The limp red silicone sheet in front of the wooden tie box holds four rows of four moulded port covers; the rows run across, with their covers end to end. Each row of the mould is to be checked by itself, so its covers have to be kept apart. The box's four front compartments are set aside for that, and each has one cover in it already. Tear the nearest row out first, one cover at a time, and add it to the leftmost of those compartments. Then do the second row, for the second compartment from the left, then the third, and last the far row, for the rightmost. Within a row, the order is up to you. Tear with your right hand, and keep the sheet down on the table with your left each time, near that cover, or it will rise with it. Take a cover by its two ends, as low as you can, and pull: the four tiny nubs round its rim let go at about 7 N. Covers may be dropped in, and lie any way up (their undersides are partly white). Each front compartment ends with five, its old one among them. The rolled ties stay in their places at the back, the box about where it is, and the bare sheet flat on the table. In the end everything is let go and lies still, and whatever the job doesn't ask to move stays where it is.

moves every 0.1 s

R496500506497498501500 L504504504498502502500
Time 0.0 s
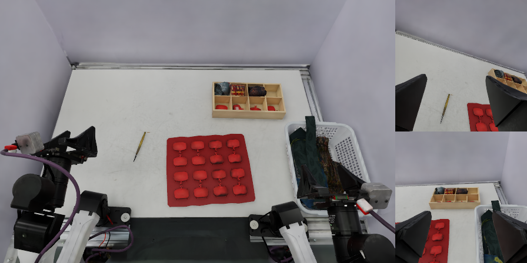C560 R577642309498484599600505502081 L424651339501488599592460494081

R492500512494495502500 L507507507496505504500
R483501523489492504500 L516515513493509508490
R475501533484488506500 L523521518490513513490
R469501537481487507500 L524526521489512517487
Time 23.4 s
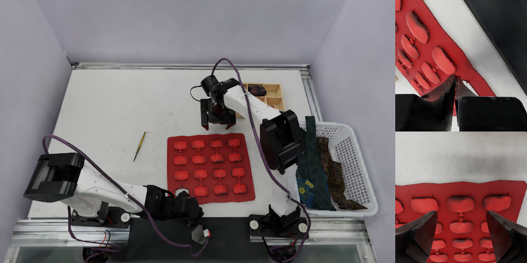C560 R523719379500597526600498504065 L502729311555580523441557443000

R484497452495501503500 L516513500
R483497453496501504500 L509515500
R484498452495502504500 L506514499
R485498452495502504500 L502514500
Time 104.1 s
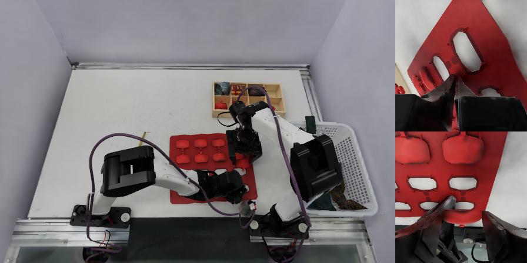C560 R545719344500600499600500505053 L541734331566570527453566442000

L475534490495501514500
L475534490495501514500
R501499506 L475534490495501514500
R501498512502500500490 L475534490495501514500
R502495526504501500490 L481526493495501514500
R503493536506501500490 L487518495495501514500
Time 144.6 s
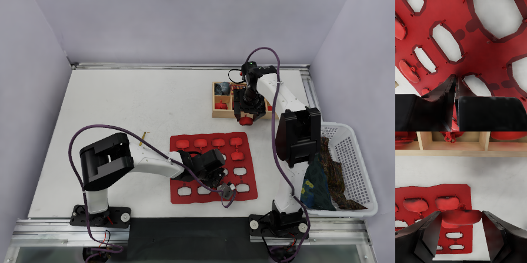C560 R553715389500598520600500499053 L517734343547585525447549431000

R526501547512500500490 L520469510504499490500
R525501549511500500490 L518472509504499490500
R524501549510500500490 L513480507503499492500
R523500549509499500490 L509491504502500496500
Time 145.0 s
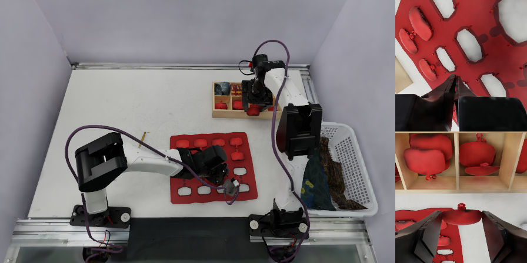C560 R562716402501596527600500498053 L521727344553580527451555432000

R521500546508499500490 L508499503
R517500539507499500490 L517502503
R514500531505499501490 L524504504
R509500519503499501490 L534510504500501501500
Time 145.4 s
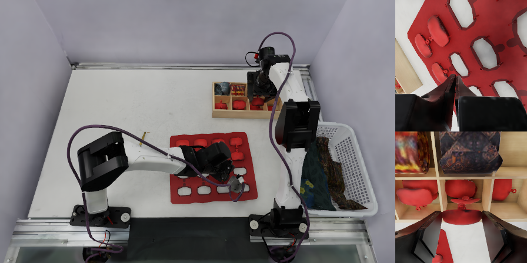C560 R568716414502594533600499498053 L528723346557577528454558433000

R506500512 L536517503500502504500
R503499505501500501514 L534522500500503505500
R501498503502500501513 L530523499500503506500
R500498503502500501511 L518527498500502506500
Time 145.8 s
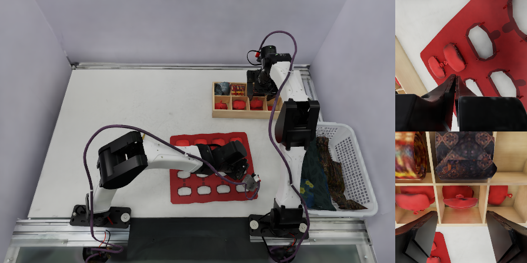C560 R569716415502594533600499498065 L541724348559576527453559434000

R500498503 L510529498500501506500
R500498503 L501533497499501506500
R500498503 L499533498500501506500
R498494497 L499529498500501504500
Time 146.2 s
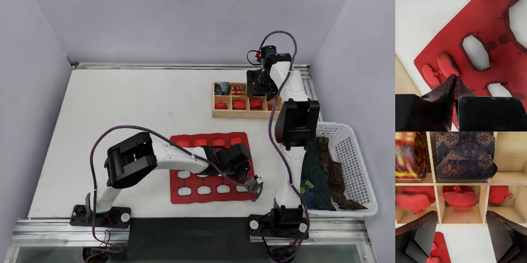C560 R569717415501594533600499498065 L542730347556579526451557434000

R496491491 L500526498501501503500
R491489478500500500500 L500525498
R486482469500499500500 L498527498
R483478465501500501500 L493530496500501503500
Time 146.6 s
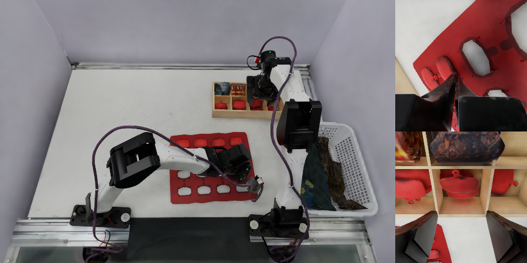C560 R568718407501596528600499499065 L543731348557577527452558434000

R478479464502499501500 L488532494500501504500
R476488463501500501500 L484533492500501505500
R477495462500500501500 L482532492500501505500
R478502463498500501500 L483528492500501504500
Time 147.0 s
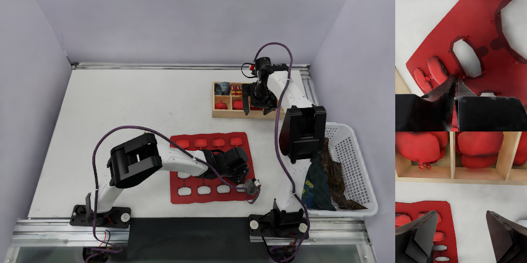C560 R562716395500597524600499502065 L542734347558577527453559435000

R478504463496500501500 L481528491500501504500
R478506465495500501500 L477531489499501506500
R478508464494500501500 L475533488499501508500
R478510462494500501500 L473535487498501510500
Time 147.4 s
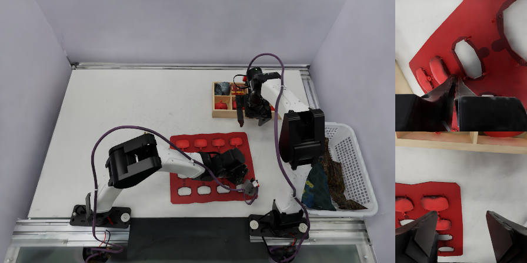C560 R556720383500599516600499505065 L542734347562573529456563436000

R479511461494500501500 L470537487498501511500
R479512462494500501500 L471537487497501512500
R480512465494501501500 L471537487497501513500
R484508475496501501500 L472537488496501514500
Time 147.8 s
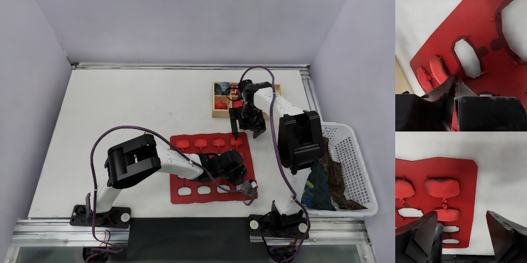C560 R551724373500600508600500507065 L542734347563571529457564436000

R486508479498502501500 L472537488496501514500
R488506482 L472537488496501514500
R489507481500502501500 L472537488496501514500
R491502487 L473536488496501513500
